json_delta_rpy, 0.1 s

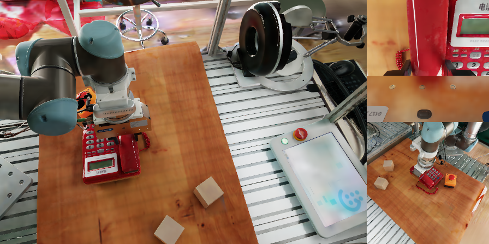R 443 45 78, 0 -17 -99, -100 1 0, 48. Camera 479 -278 817, 17 42 -89, 97 -23 8

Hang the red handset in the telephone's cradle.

{"arm": {"position": {"x": 0.0, "y": 0.0, "z": -1.0}, "grip": 0.04}}
